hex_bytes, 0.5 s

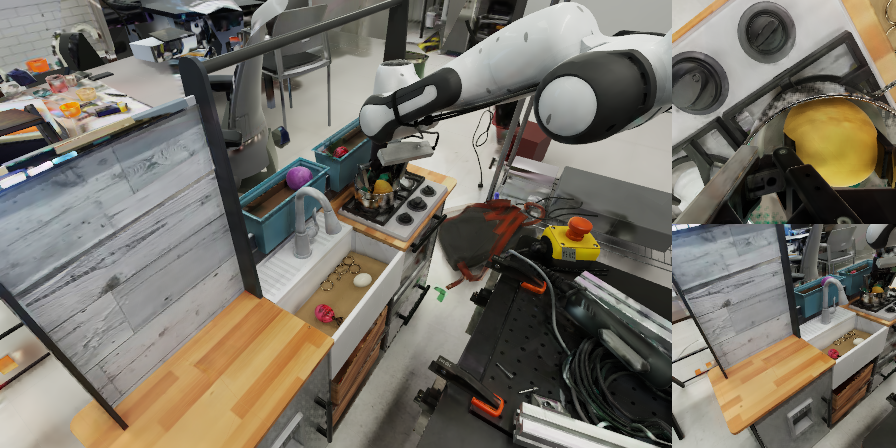R 123 609 854, -2 100 0, -92 -2 -39, 54. Camera 686, 0 65 76, 100 0 0

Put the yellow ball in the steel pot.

801800801800800800D61
